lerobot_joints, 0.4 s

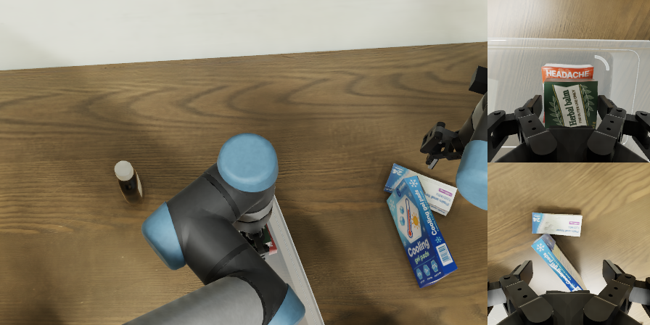R joints -214 -100 125 -115 -90 -9, 395 -353 197, 0 0 -100, -42 -91 0, 85. L joints -233 -79 128 -140 -90 202, 370 -23 64, 0 0 -100, 97 25 0, 68. Camera 55 8 1038, 41 -3 -91, -8 -100 0
{"right_j1.pos": -213.6, "right_j2.pos": -99.6, "right_j3.pos": 124.7, "right_j4.pos": -115.3, "right_j5.pos": -90.0, "right_j6.pos": -8.7, "right_grip.pos": 100, "left_j1.pos": -233.4, "left_j2.pos": -78.5, "left_j3.pos": 128.1, "left_j4.pos": -139.7, "left_j5.pos": -90.0, "left_j6.pos": 202.3, "left_grip.pos": 80}

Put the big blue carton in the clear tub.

{"right_j1.pos": -213.6, "right_j2.pos": -99.6, "right_j3.pos": 124.7, "right_j4.pos": -115.3, "right_j5.pos": -90.0, "right_j6.pos": -8.7, "right_grip.pos": 100, "left_j1.pos": -233.3, "left_j2.pos": -86.7, "left_j3.pos": 123.5, "left_j4.pos": -127.0, "left_j5.pos": -90.0, "left_j6.pos": 202.3, "left_grip.pos": 81}
